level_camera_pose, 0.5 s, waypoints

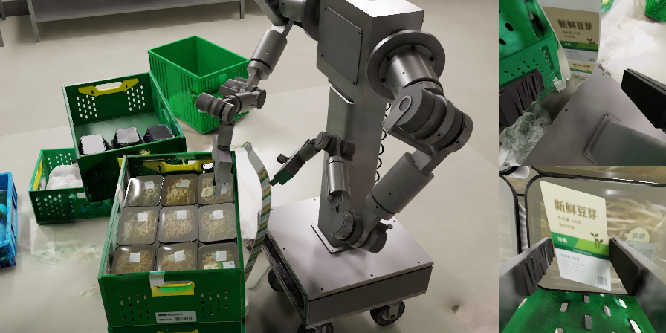R -114 1155 1556, -16 99 -1, -14 -1 99, 54. L 106 1170 1652, -42 79 46, 56 -18 81, 76. Camera 1905, 0 56 83, 100 0 0
R471789639484599499486499599054 L526793663458579546556482581076

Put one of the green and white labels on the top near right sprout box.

R471790639484599499486498599068
